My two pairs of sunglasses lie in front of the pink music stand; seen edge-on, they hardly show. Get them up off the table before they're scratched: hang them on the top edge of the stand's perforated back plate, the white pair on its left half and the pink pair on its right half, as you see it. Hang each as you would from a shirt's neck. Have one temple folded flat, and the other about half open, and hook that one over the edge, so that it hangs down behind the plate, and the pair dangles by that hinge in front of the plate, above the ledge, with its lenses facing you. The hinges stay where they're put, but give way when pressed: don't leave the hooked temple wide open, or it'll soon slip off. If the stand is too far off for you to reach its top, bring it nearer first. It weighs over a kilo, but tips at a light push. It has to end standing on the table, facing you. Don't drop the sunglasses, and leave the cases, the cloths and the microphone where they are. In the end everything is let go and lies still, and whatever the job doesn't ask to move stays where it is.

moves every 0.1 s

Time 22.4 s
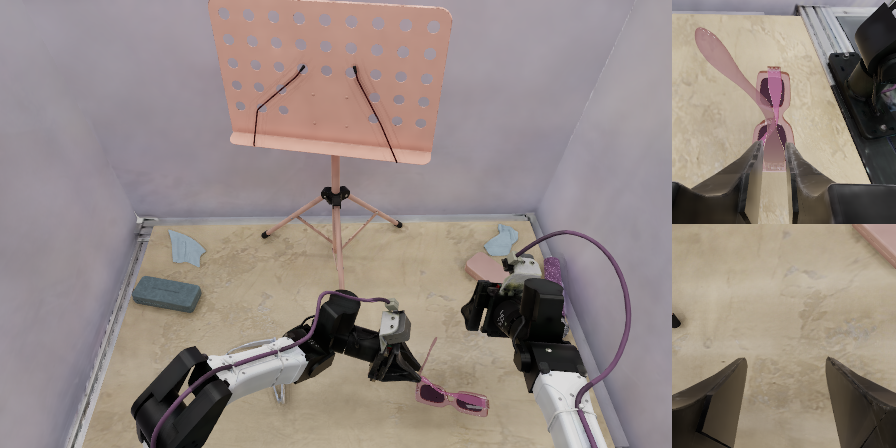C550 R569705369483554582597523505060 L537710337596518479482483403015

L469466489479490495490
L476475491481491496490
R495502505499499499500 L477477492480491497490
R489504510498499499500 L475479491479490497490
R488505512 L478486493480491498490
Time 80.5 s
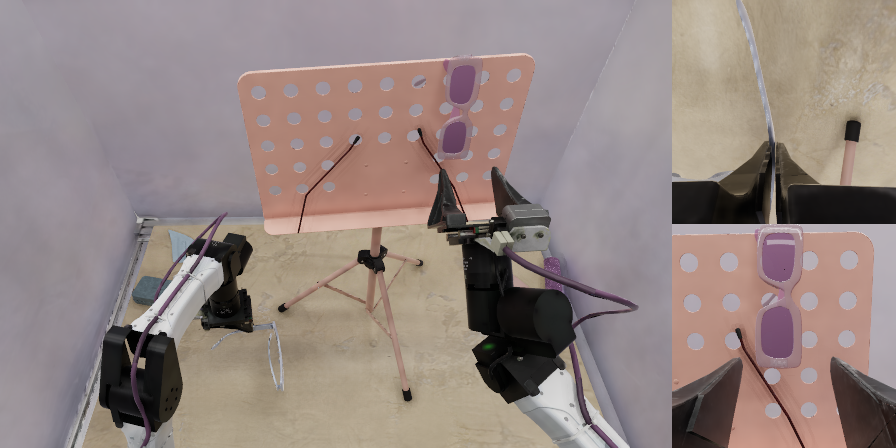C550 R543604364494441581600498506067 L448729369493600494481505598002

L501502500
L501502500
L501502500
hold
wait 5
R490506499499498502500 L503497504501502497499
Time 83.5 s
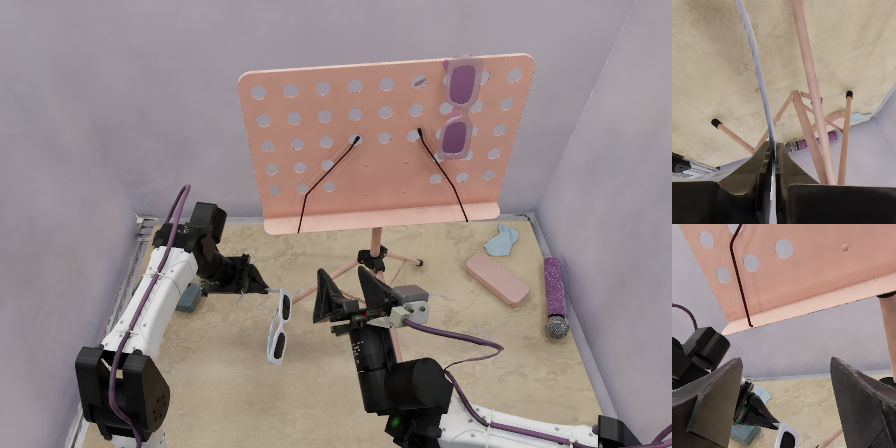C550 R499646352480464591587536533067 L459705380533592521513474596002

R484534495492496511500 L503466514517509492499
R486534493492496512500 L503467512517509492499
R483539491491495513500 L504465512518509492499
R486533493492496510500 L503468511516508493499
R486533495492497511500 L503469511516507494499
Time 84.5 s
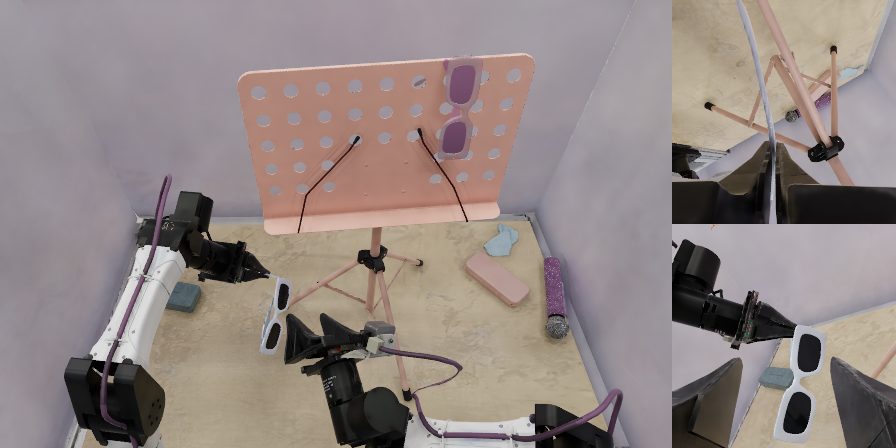C550 R485671347474478594573559534067 L461694382545584530522457588002

R480538500492498511500 L500483508509502497499
R484533500494498508500 L499484509509502497499
R486531500494498508500 L499484508509501497499
R488525500495499509500 L499486508508501498499
R488525500495499509500 L500488506506501499499
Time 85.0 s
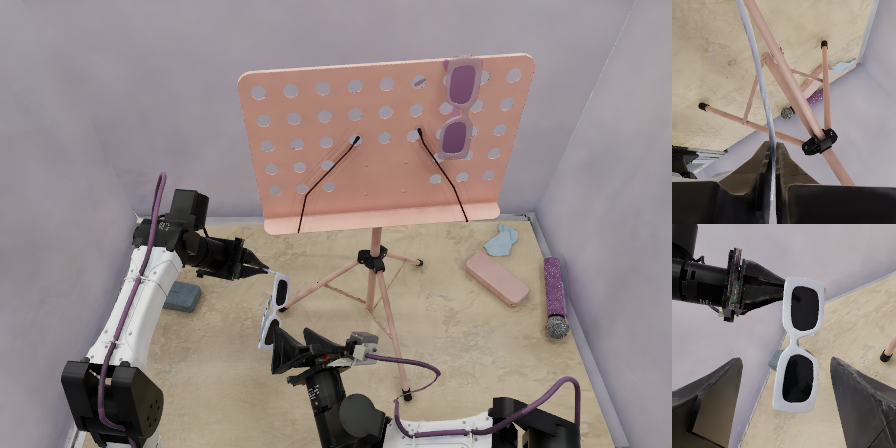C550 R478684347472483594567567532067 L460691384547581534522451585002

R488526500495499507500 L501494503504501499499
R492518500496500506500
R495512500497500506500 L500504500
R497509500498500506500 L499506499
R497509500498501505500 L499507498
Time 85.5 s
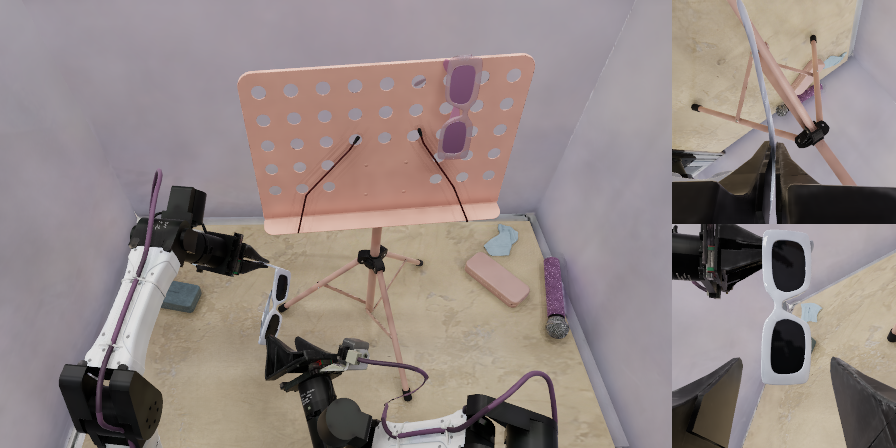C550 R474691347471486595564571530067 L461688385548579538522447582002

R497509500498501504500 L499507498497499501499
R497510500498501503500 L499506498
R497508500498501504500 L500505498
R498508500498501504500 L500504499
R498506500499501503500 L499504499
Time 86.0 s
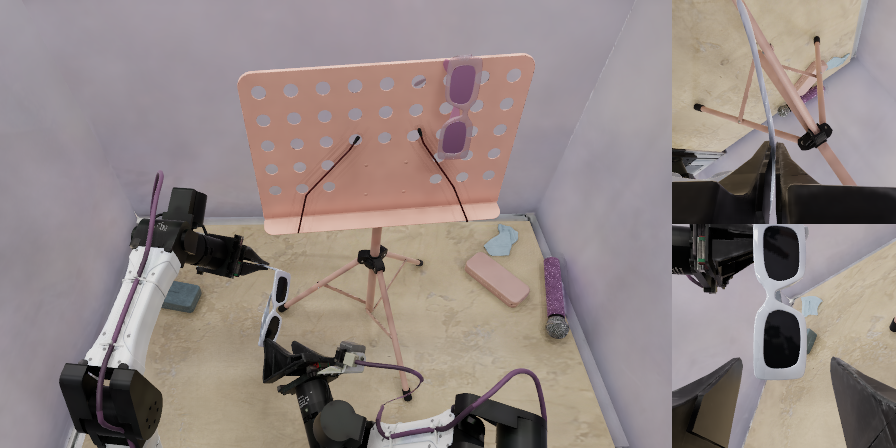C550 R473695347470488595562573529067 L461690384548580537522449583002

R500502500499501503500
hold
hold
hold
hold
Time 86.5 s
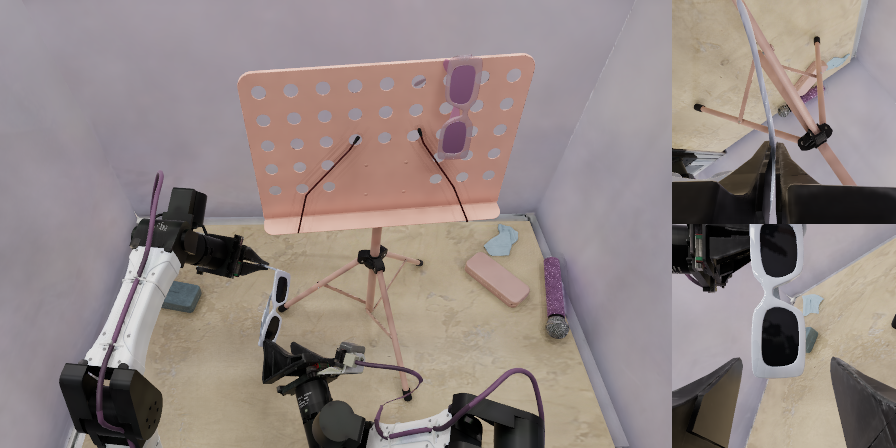C550 R472695347470488595561574528067 L461690384548580537522449583002

R497499507
R493499513500500501500
R490498517501499501500
R490496514
R491494515
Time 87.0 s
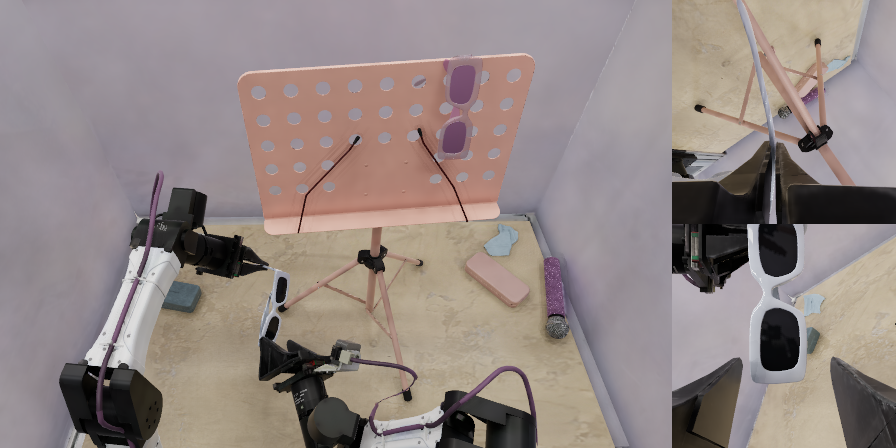C550 R470696349470488595560575528067 L460690384547580536522449583002

R491494514501498501500
R490494514
R491496515500497500500
R492498515
R491498515500497498500
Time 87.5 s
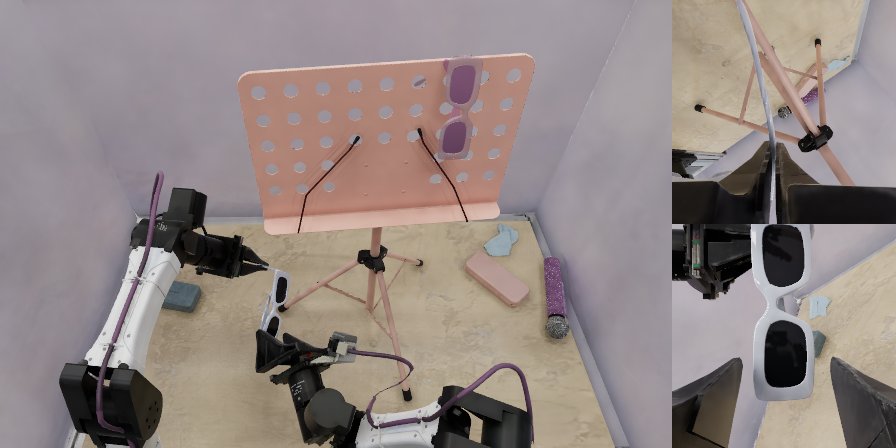C550 R468695353469487594558576529067 L460690384547580536522449583002

R491498513
R493499510
R495500508
R496499507
R497499507
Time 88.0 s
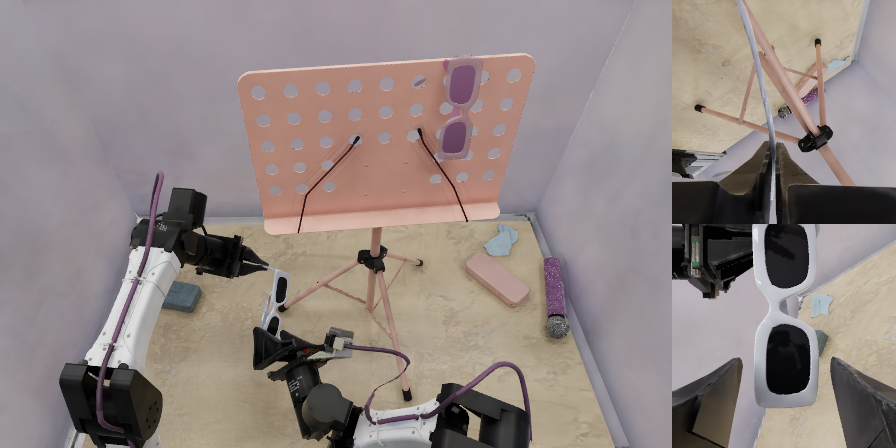C550 R467695354467487594558576530067 L460690384547580536522449583002

R497498507
R498499506
R499499504
hold
hold
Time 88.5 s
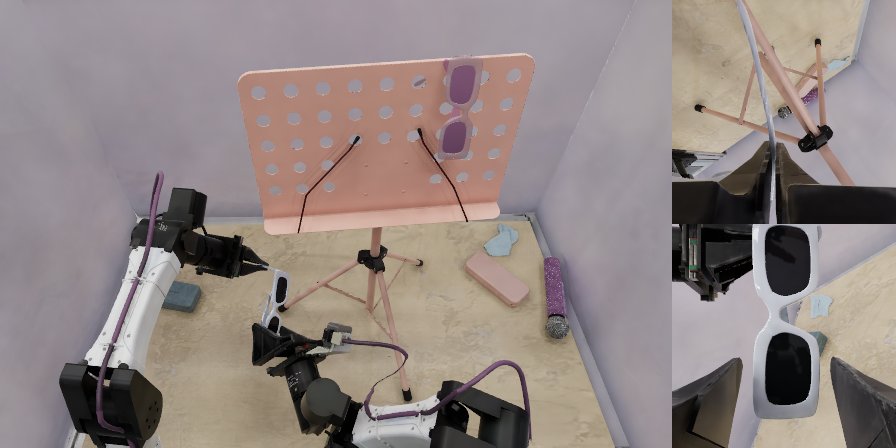C550 R466695355467488594559575531067 L460690384547580536522449583002

hold
hold
hold
R500499500500501501484
R500499500500501501484
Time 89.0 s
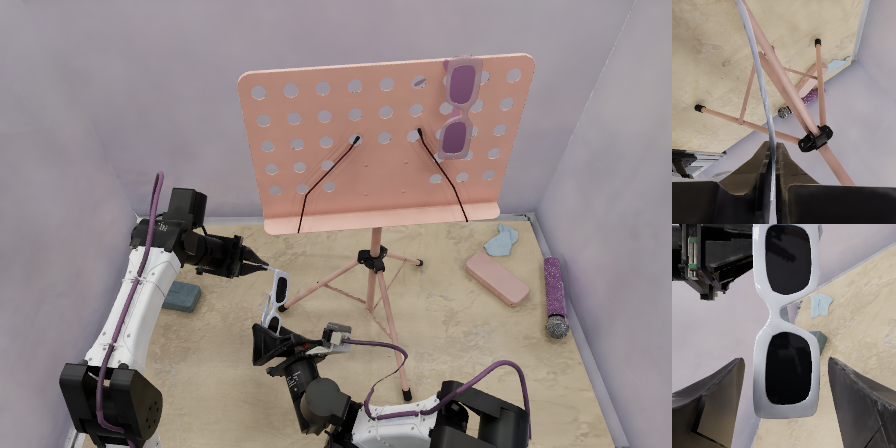C550 R466695355467488593559575531058 L460690384547580536522449583002

R501499500500501501488
hold
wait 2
R502499500500501501494
R501499500500500501494
R501499499500500501495
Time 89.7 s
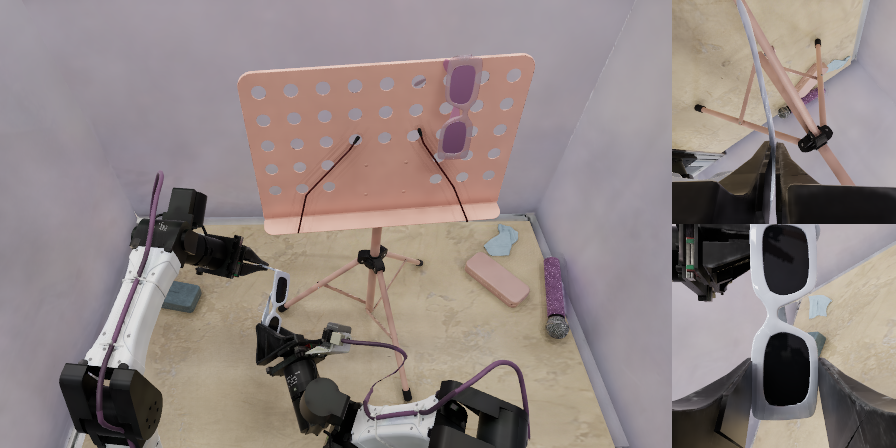C550 R466696356467488594559575530047 L460690384547580536522449583002

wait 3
R500499499500499501493
R500499499500499500493
R500499499501499500494
R500499499501499500504
hold
R500499499500499500490
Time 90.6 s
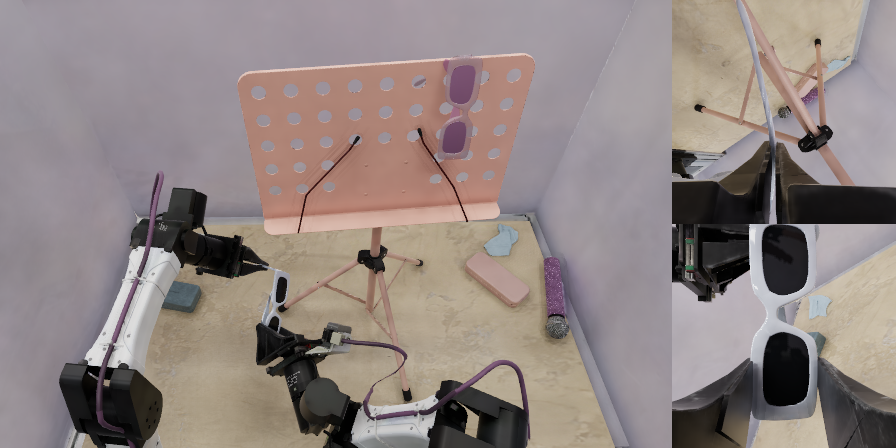C550 R466696356468488594559575530046 L460690384547580536522449583002

hold
hold
hold
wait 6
L499501497496494497499
L498503493491488495499
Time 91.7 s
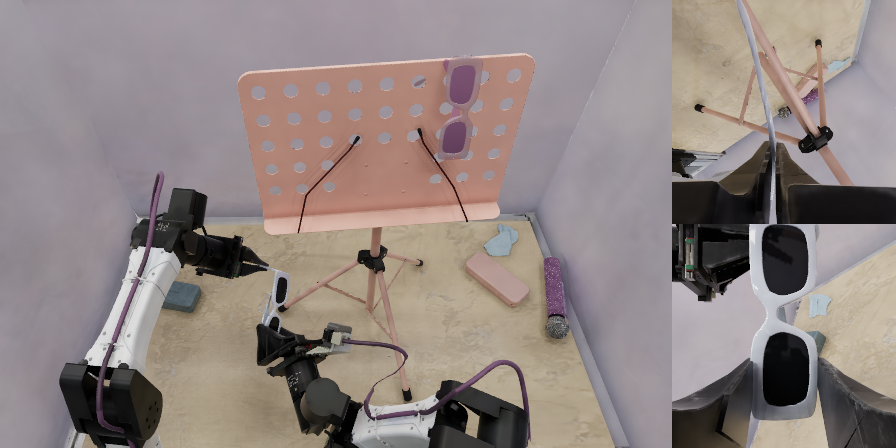C550 R466696356467488594559575530046 L460691384547581536520451585002

L497504490487483494499
R499495499 L497502488486479493499
R499494499 L497500486485478493499
R499495499 L497501485484477493499
R499495500 L497500486485478494499
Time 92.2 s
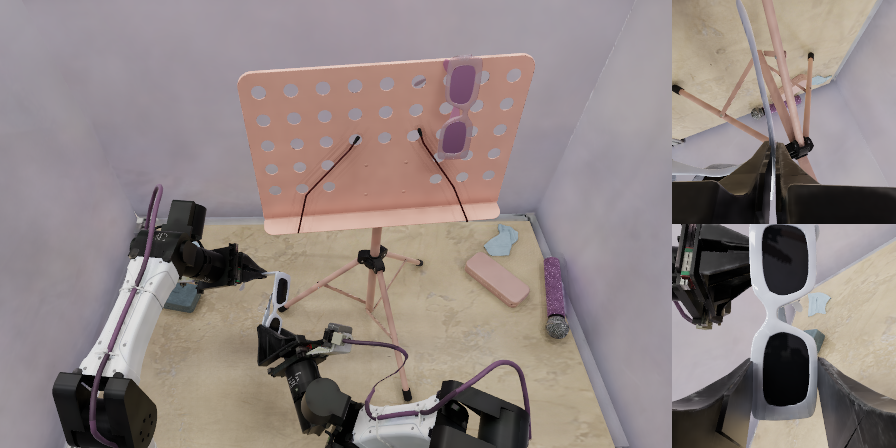C550 R466696356467489594559575530046 L460693380546583533495466594002

R499496500 L497500486485479494499
R499496500 L498500488487482495499
R500497500 L499500488488483496499
R500498501 L499501488488483496499
R500498501 L499500488488483496499
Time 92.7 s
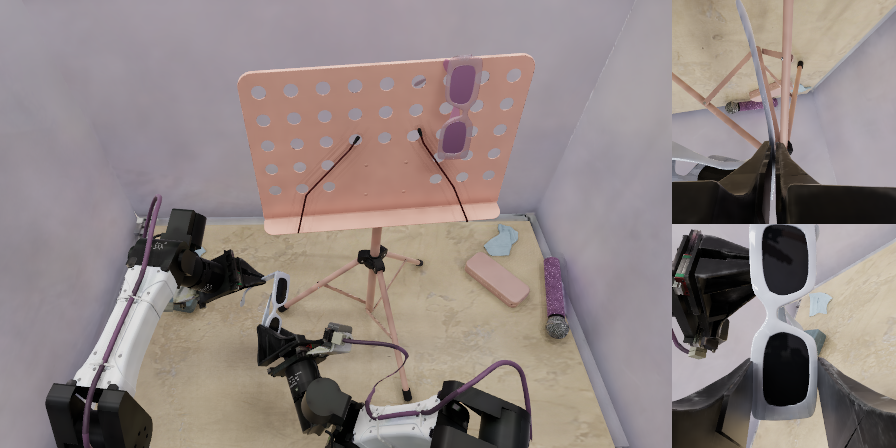C550 R466696355466489593559575530046 L459694377546584530474480595002

R500498501 L499500491491488498499
R499498500 L499499493494492500499
L499499495496494500499
L498499495497496501499
L498500496498496501499
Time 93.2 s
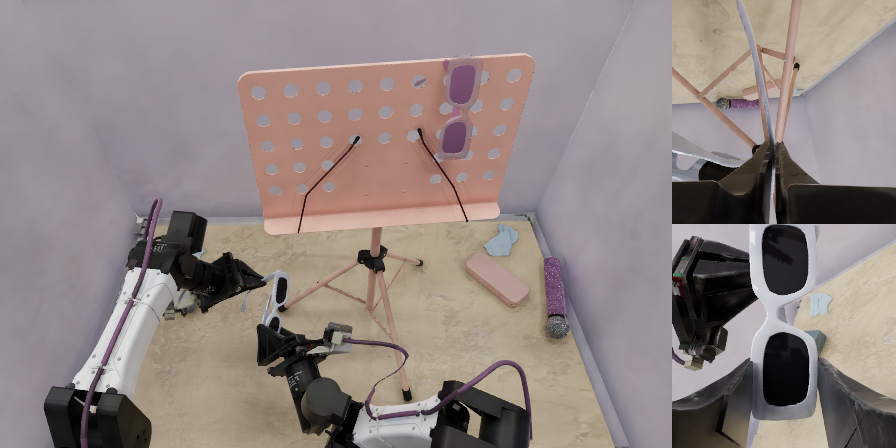C550 R466696356467488594559575530046 L460694376546584528468486594002

L498500496498497501499
L498500496498497501499
L498501496499498502499
L499501496
L499501496
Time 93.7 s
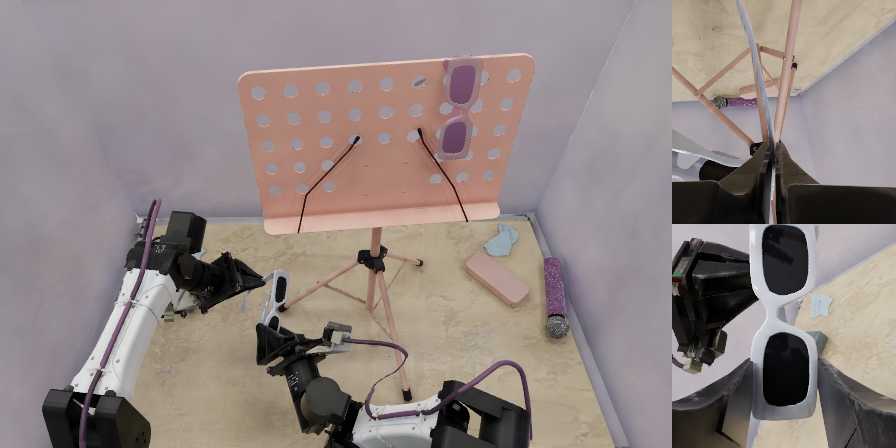C550 R466695356466488593559575531046 L459693376546584529466486593002

R501502501 L499502497
R501502501 L500502498
R501502501 L500502499
R501502500 L500502499
R501502500 L500502499
R501502500 L500502499
R501502500
R501502500
R501502500
hold
R501502501
R501502500
L500501499500501500523
R500502500 L500501499500501500523
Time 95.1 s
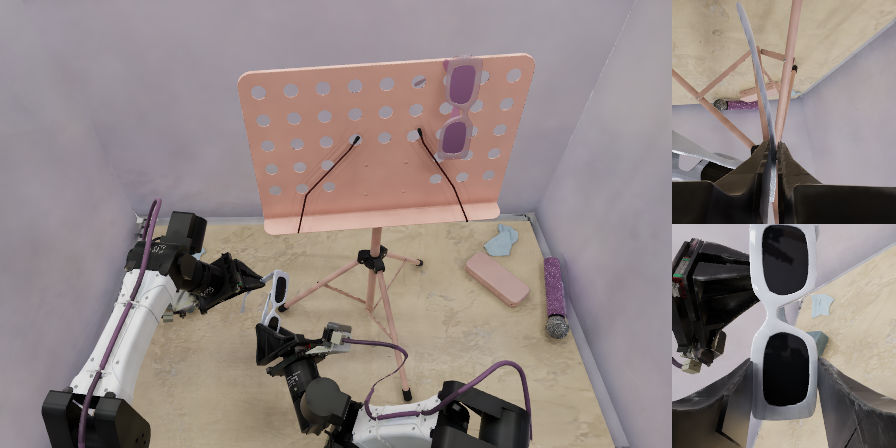C550 R466695355467488593558575531046 L459694374543586528467486593014

L500501500500500500520
R500503501 L502496505502500498500
R500504501 L503493507503499497500
R500504500 L503493507503499497500
R500503500 L503494507503499497500
R500503500 L499487505503499497500
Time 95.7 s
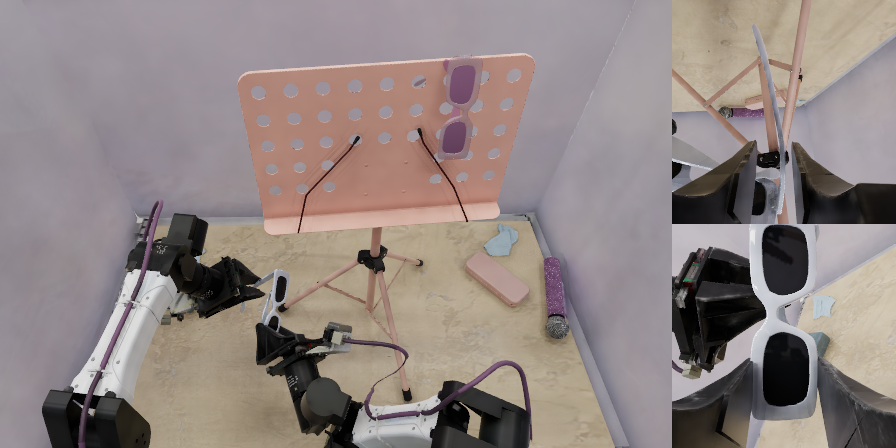C550 R466694355467487593558575531046 L459695374542587526468487594024

R500503500 L494480501502499497500
R500503500 L486474497501500498507
R500503500 L478470494501500498507
R502495492501501498490 L472474491499500499516
R505486483503501498490 L470481488497501499512
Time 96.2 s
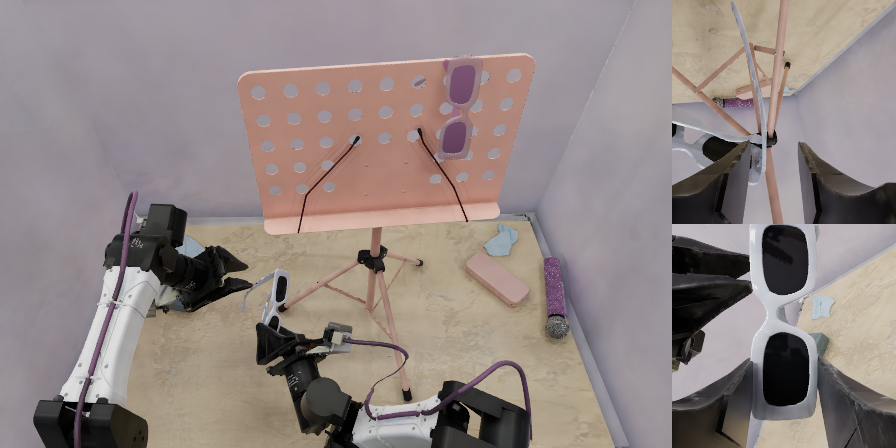C550 R466694355468487594559575530046 L452686374543585531466483592037

R509476473504501497490 L476487488497502499517
R514466466506500497490 L481493490497503499510
R517461466506500498490 L487499492496503499507
R521461469506501498490 L493500494496503499500
R522465471506502497490 L496500496497502499500
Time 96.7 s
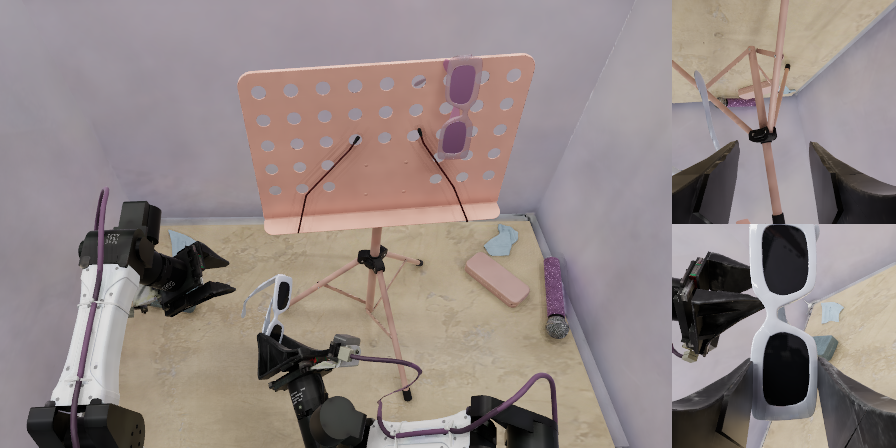C550 R470683344467483593560572535046 L445683372543585530467484593050

R523469470506502496490 L499500497498501498500
R518478477505501496490 L499500498
R520476479505501497490
R521473480505501498490
R523469477505500498490
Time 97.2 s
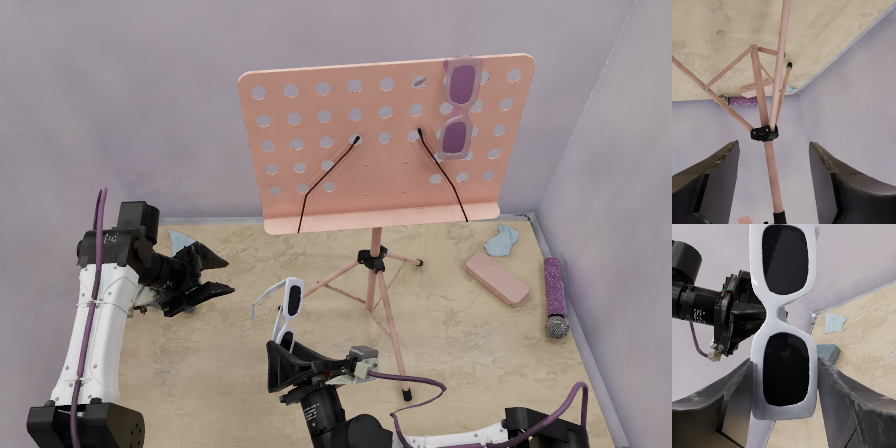C550 R476672336467478592561569539046 L445683371544585529467485593050

R518474480504500499490
R519472484505500499490
R519473488506500499490
R519468486507499499490
R515474488506499500490
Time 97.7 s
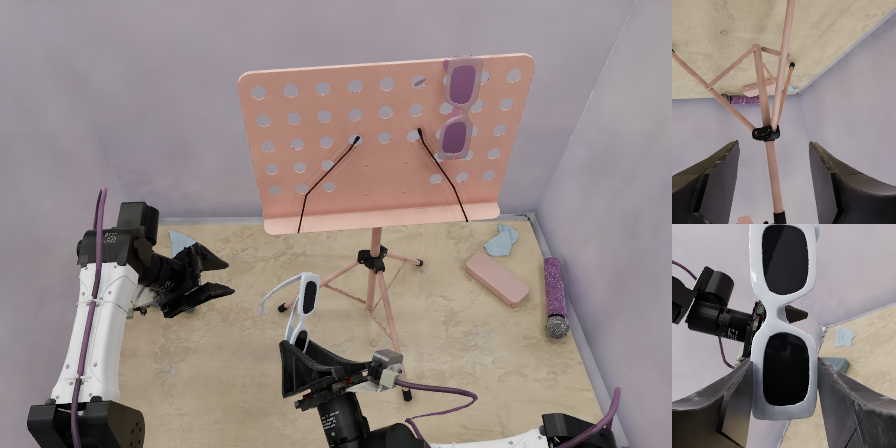C550 R484659330468472590559569542046 L445683371545585528467487594050

R514469491508499501490
R511466494509499501490
R511458494511499501490
R509460494510498502490
R509451495513498503490
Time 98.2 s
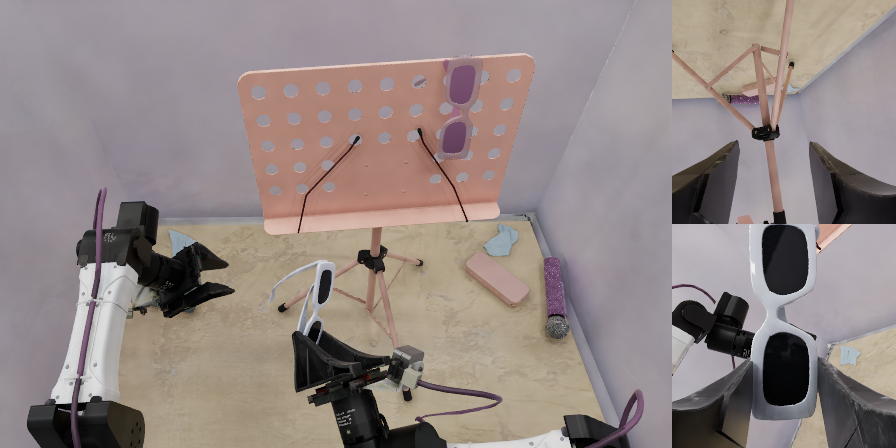C550 R489649329471466589559567545046 L445683371545585528467486593050

R507449498515499503490
R506444499518499502490
R505453500515499502490
R505454503517502500490
R504452504519503498490
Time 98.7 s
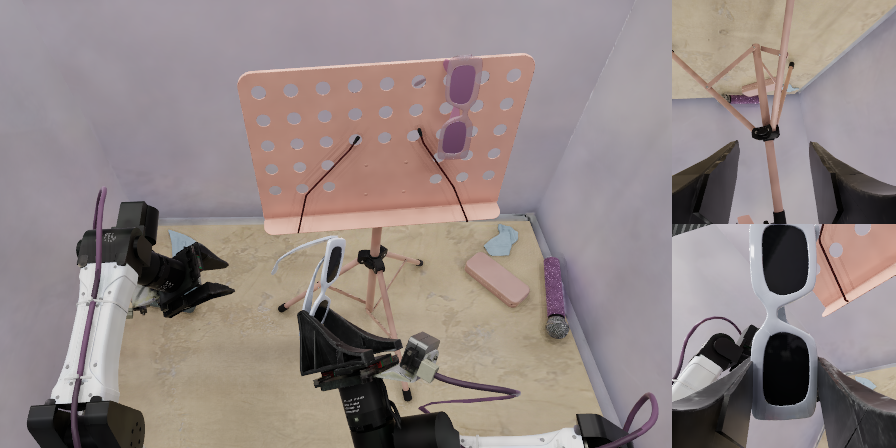C550 R492635330474454585557563552046 L445683371545585528467486593050

R504449505520505498490
R502447508522507496490
R498450508523510492490
R495463506520508491490
R495465507520511489490
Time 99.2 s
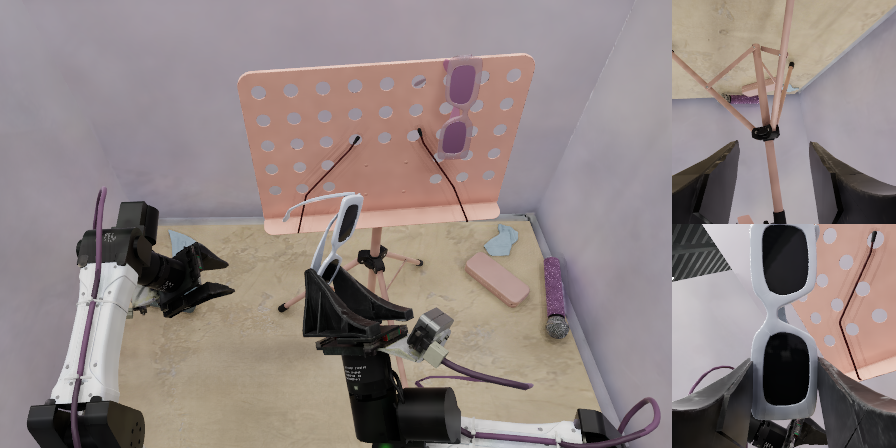C550 R495618335482438577564552557046 L445683371545585528467486593050

R495466507520513488490
R495464511521517487490
R495465511521519485490
R495470511520520483490
R496473510519521483490
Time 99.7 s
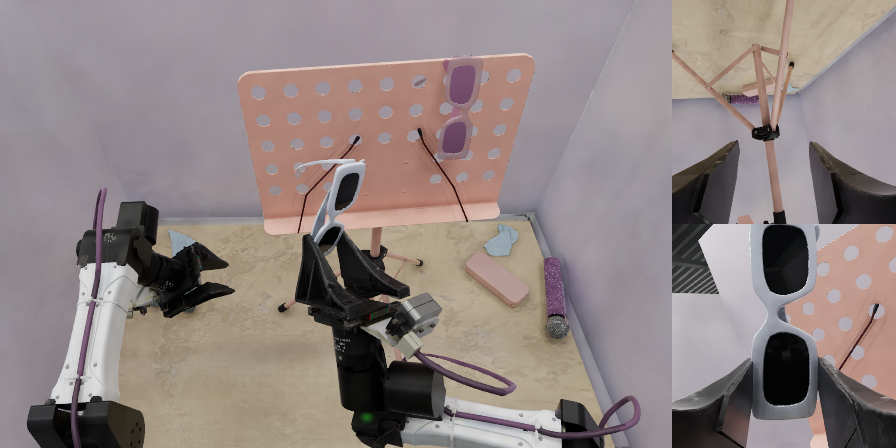C550 R495607340489427567580534550046 L445683371545585528467486593050

R496476509517522483490
R495479509515523483490
R494485505512517486490
R495487505510518486490
R496489505510517486490
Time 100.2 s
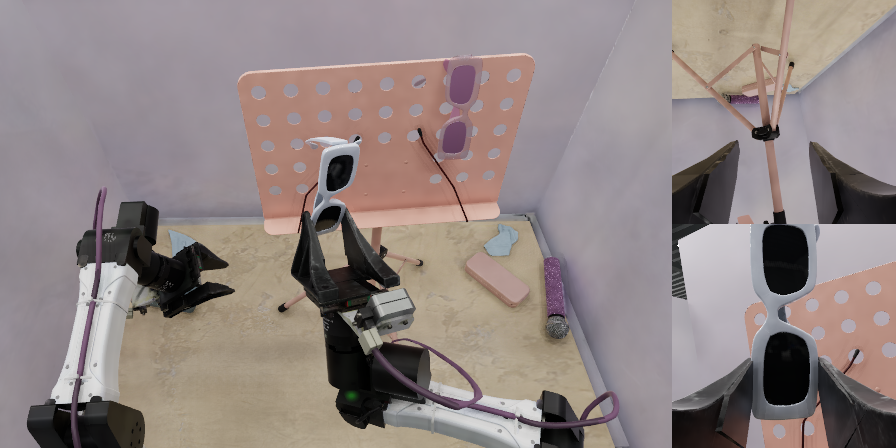C550 R495602344493420560593517533046 L445683371545585528467486593050

R496488505509516488490
R495490506508516488490
R494491506508516488490
R495492506508515489490
R495492506507515489490
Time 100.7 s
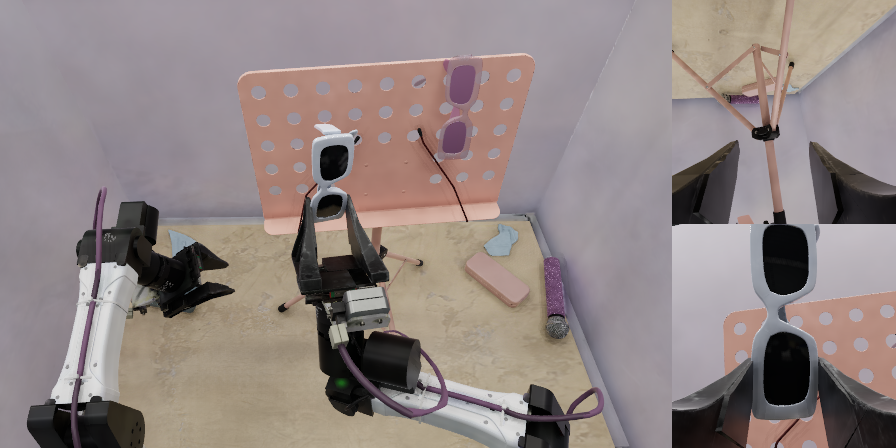C550 R496599346496417555598506516046 L445683371545585528467486593050

R496492506507515490490
R495493503506511491490
R495495502505507493490
R494497501504504494490
R494497501503502496490
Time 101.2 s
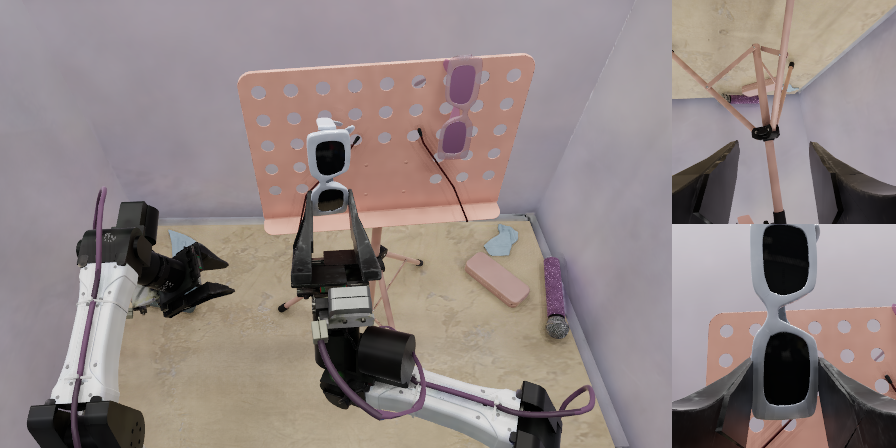C550 R496598347497415553600500507046 L445683371545585528467486593050

R494497501503501496490
R494497501503501496490
R494498501502501496490
R494499501501500497490
R495500501
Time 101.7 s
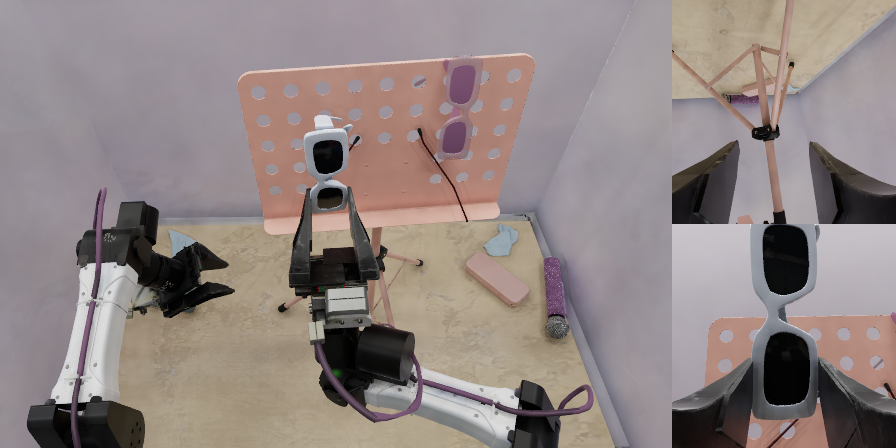C550 R496597347496414551600499505046 L445683371545585528467486593050

R496501501
R498501502
R499501501
hold
hold
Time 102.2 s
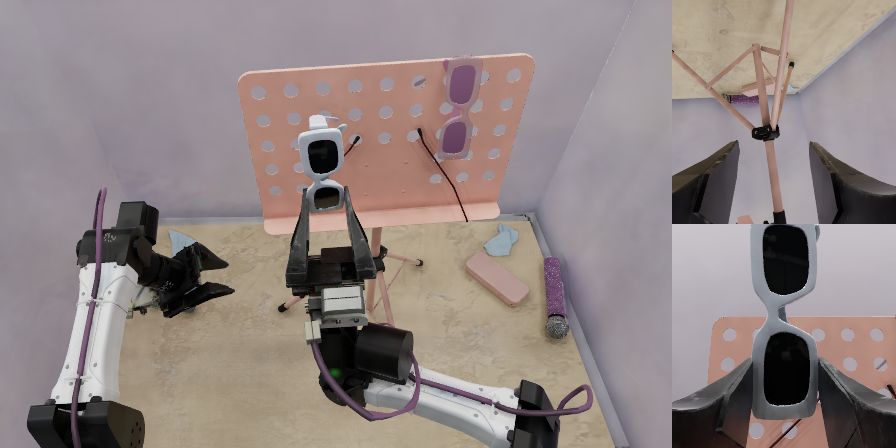C550 R495597347495414551600497506046 L445683371545585528467486593050

hold
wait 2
R501487501500500501490
R502474502501501501490
R502462503
R500460505501501501490
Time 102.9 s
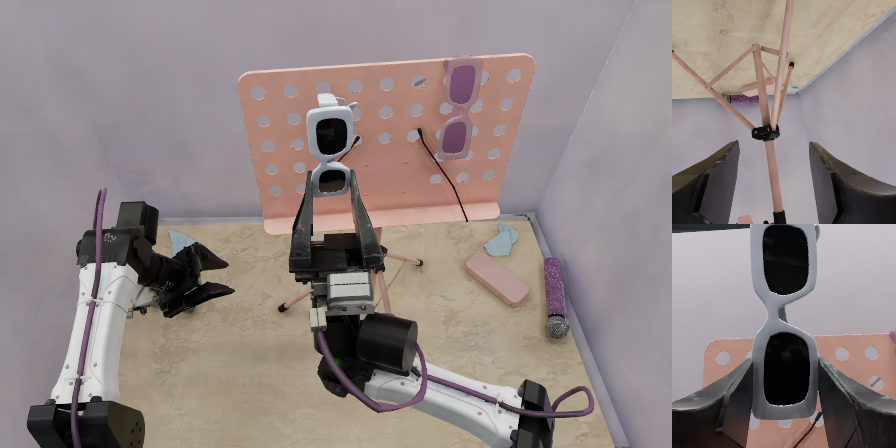C550 R497588347499413549600501505046 L445683371545585528467486593050

R493467517
R487474529499500495490
R482486543497500493490
R479493550496498493490
R479501537496497494490
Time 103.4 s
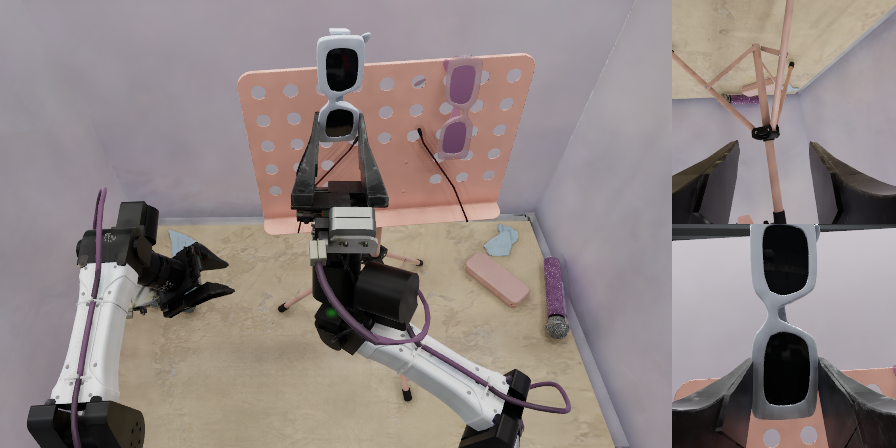C550 R499577358502413549600503500046 L445683371545585528467486593050

R479511536493496495490
R482519536491495495490
R489514527493496498490
R494521524492497499490
R495527520491497501490
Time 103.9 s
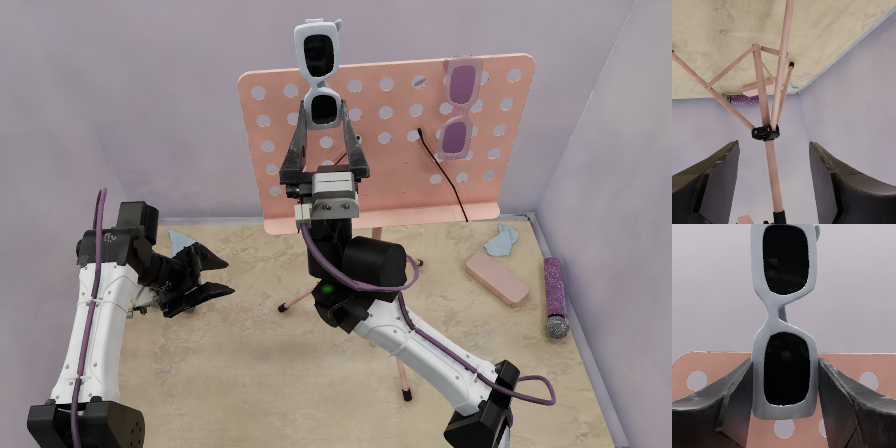C550 R493582370495417556600495503046 L445683371545585528467486593050

R495533519490497501490
R502531517490499503490
R513519509493500506490
R521502498497500508490
R524496494498500509490
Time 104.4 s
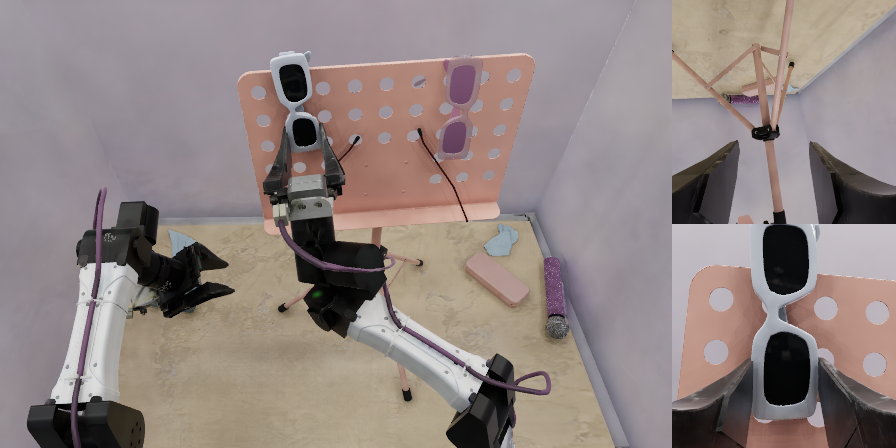C550 R487597378489426566599489504046 L445683371545585528467486593050

R524495492497500509490
R522497494496500509490
R519500496496500508490
R515500496497500507490
R513502497497499506490
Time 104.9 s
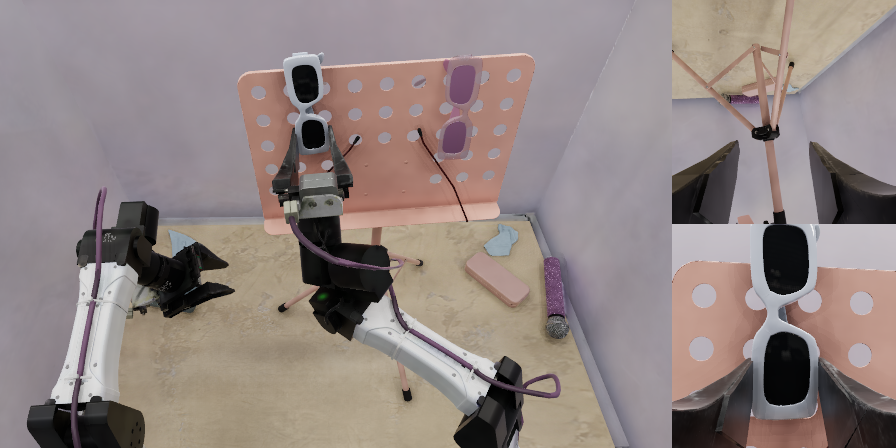C550 R490598378492428569600492504046 L445683371545585528467486593050

R512503497496500505490
R513504497496500505490
R514500496497500505490
R513498494498500505490
R513496494499499505490
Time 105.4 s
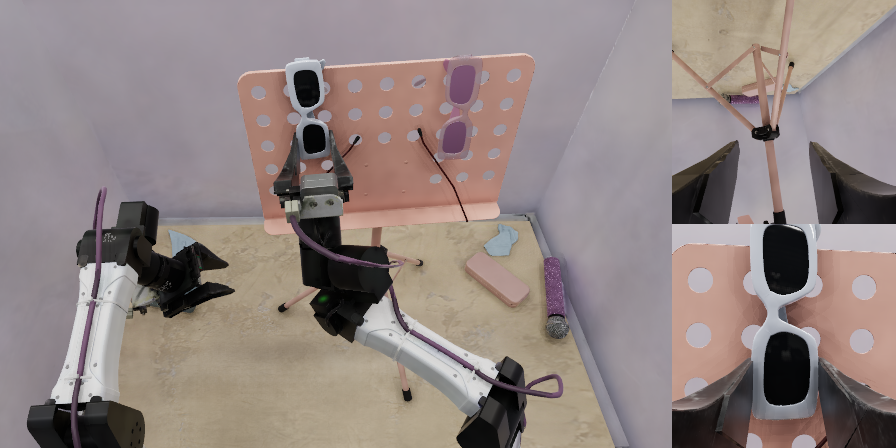C550 R490600379492430571600493504046 L445683371545585528467486593050

R512496494499499505490
R511495494499499504490
R511495494500500504490
R510495495500500504490
R508496496500500503490
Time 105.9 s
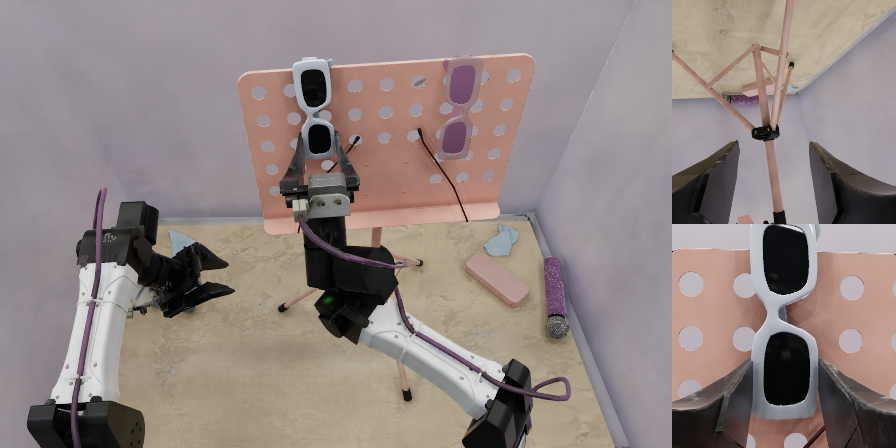C550 R492599378494431572600495504046 L445683371545585528467486593050

R504497497
hold
hold
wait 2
R498501500
R498501500
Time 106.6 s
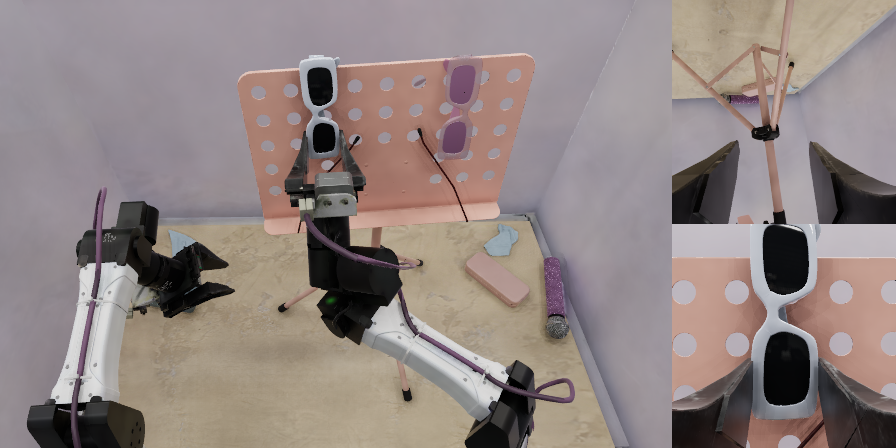C550 R494599377495431572600497504046 L445683371545585528467486593050

R498501501
R498502501
R497502501
R498502501
R497505501497500499490
R497508501494500499490
R497509501494500499490
R497510501491501499490
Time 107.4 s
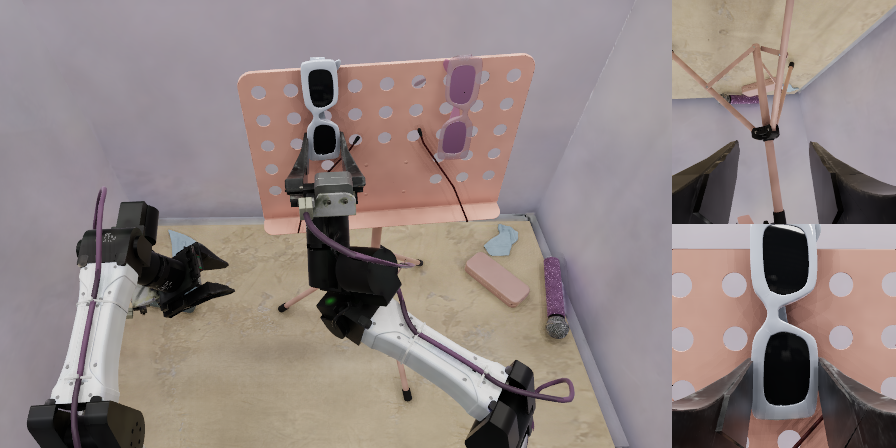C550 R494600378496433574600497503046 L445683371545585528467486593050

R498510501490501498490
R499507499491500499490
R500503498493500499490
R502500497496500500490
R502500498497500499490
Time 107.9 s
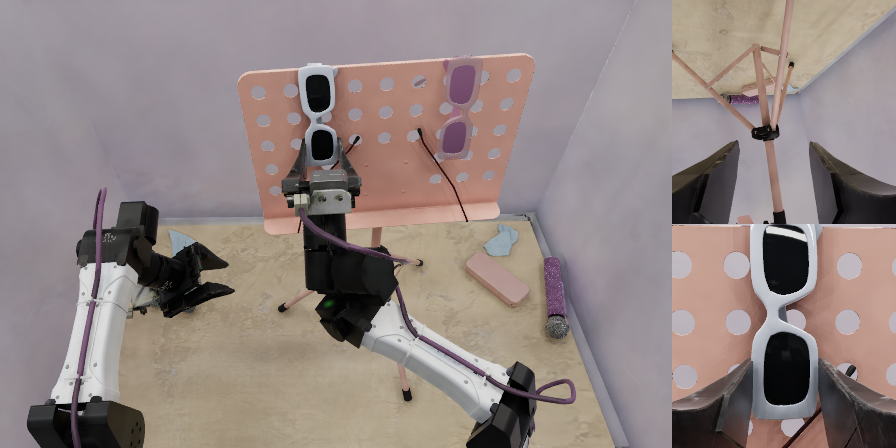C550 R493603379496438578600497503046 L445683371545585528467486593050

R502499498
R502499498
R501499498
R501499498
hold
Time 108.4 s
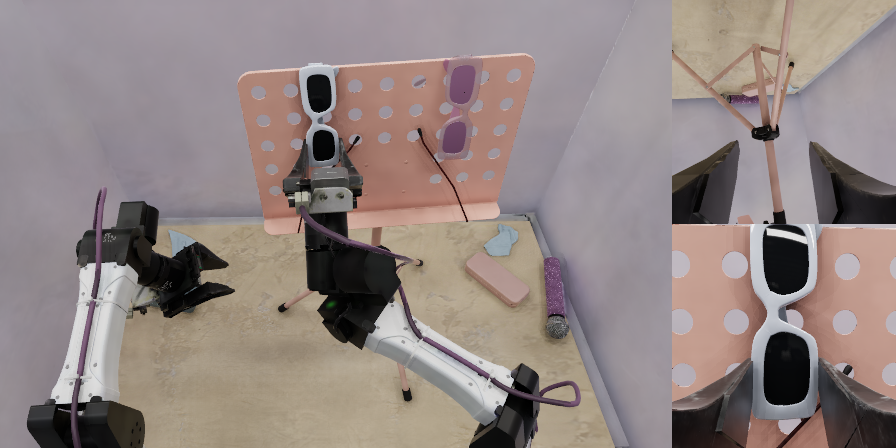C550 R493603378495439579600496503046 L445683371545585528467486593050

hold
R499500500500500501522
R500500500500500501522
R500499500500500501519
hold
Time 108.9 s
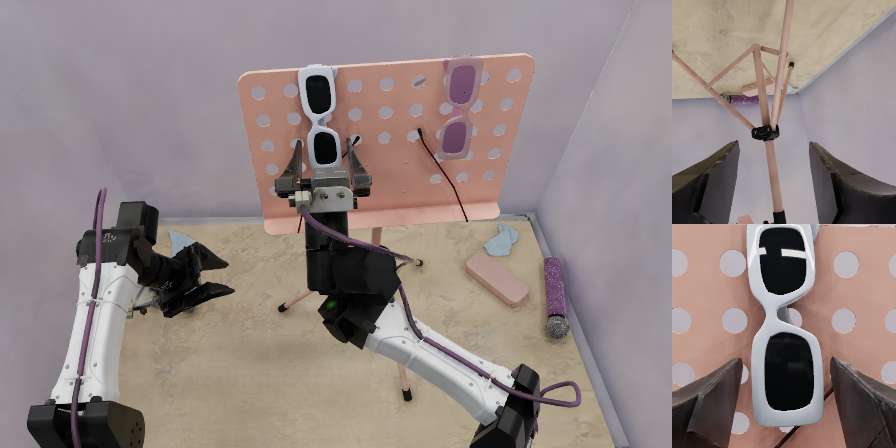C550 R494603378496440580600496503067 L445683371545585528467486593050

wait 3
R500500493
R500502487
R501504478
R504505473
R508502478
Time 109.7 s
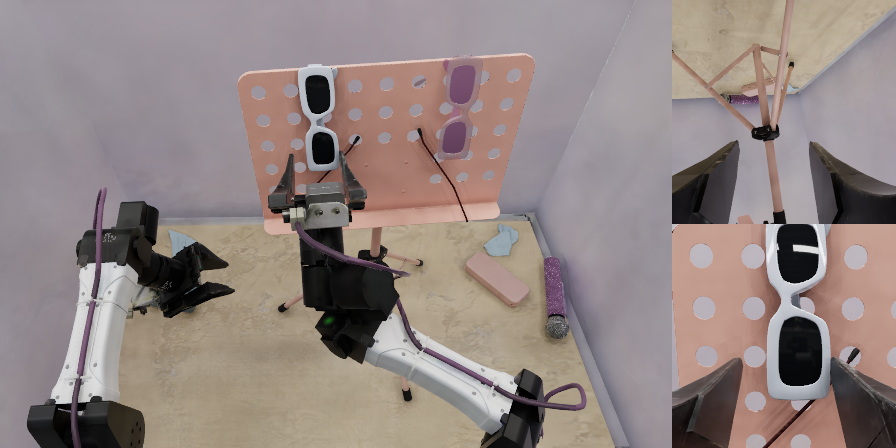C550 R491605372493441580600496506067 L445683371545585528467486593050

R511500480502503500500
R511502483502504500500
R508505484501503499500
R506505485501503499500
R505504490501503499500
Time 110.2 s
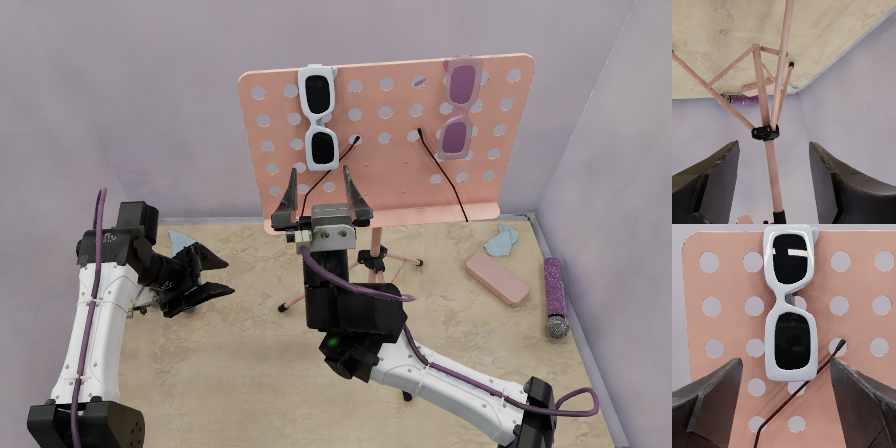C550 R492605366494440580600498506067 L445683371545585528467486593050

R506504492501503499500
R506504493501503498500
R505505491501503498500
R506504490501503498500
R506503492501503499500
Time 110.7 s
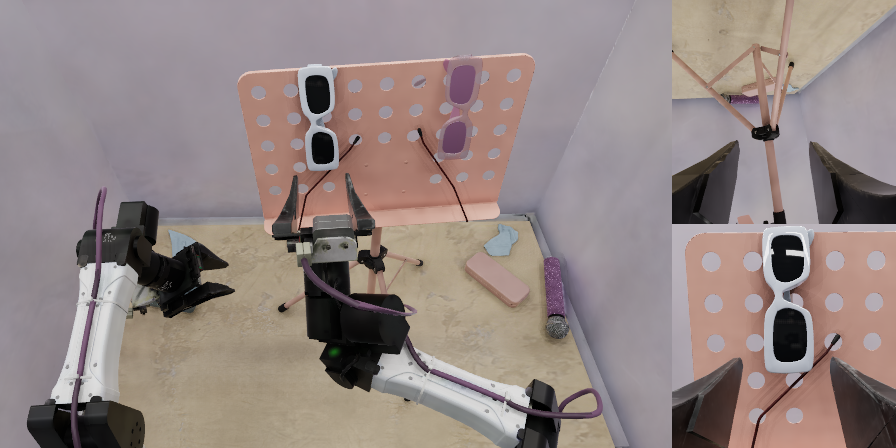C550 R493606363494440580600498505067 L445683371545585528467486593050

R505503495500503498500
R505503498500503498500
R503504499500502498500
R503504500501502498500
R502503500
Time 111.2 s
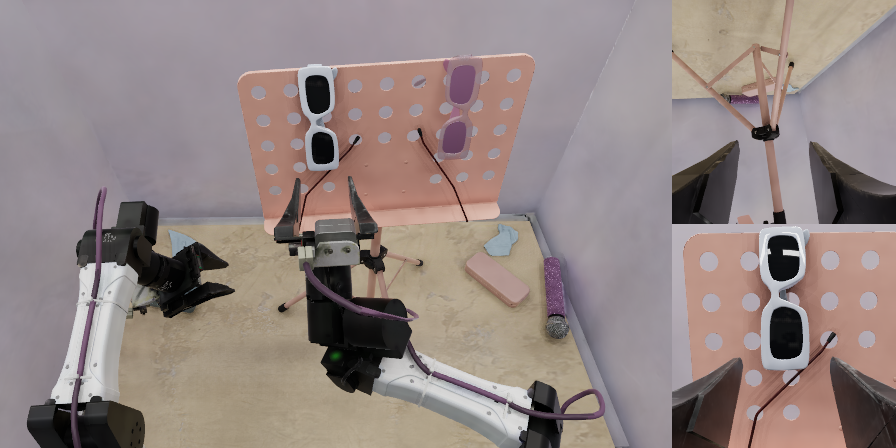C550 R494606362495440580600498504067 L445683371545585528467486593050

R502502500
hold
hold
hold
hold
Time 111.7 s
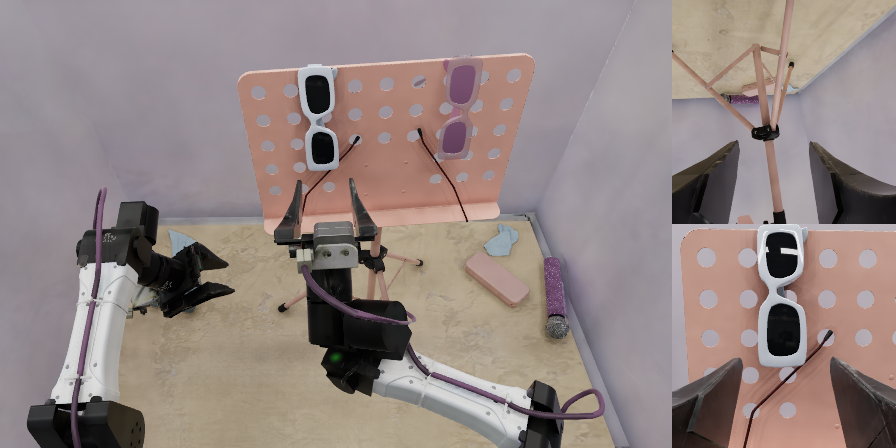C550 R494606362495439579600496503067 L445683371545585528467486593050

hold
hold
hold
hold
hold
